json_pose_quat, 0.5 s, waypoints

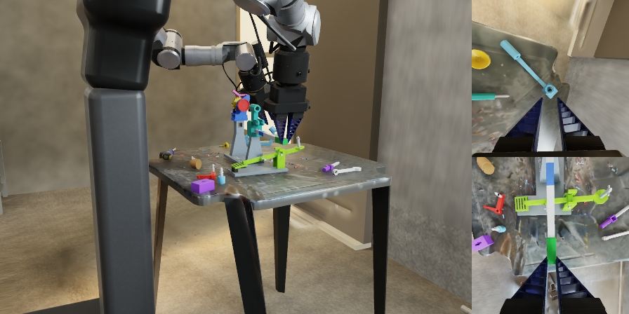R 349 -197 121, 3 26 -96, 100 -4 2, 16. L 552 278 102, 44 23 -87, 82 28 50, 30. Camera -218 -1180 325, 39 90 -22, 92 -40 0
{"right": {"position": [0.349, -0.197, 0.121], "rotation": [0.087, -0.714, -0.687, -0.102], "gripper": 0.016}, "left": {"position": [0.552, 0.278, 0.102], "rotation": [0.120, 0.553, 0.792, 0.230], "gripper": 0.030}}

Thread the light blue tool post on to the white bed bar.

{"right": {"rotation": [0.088, -0.714, -0.687, -0.102], "gripper": 0.000}, "left": {"position": [0.561, 0.283, 0.082], "rotation": [0.118, 0.554, 0.791, 0.232]}}
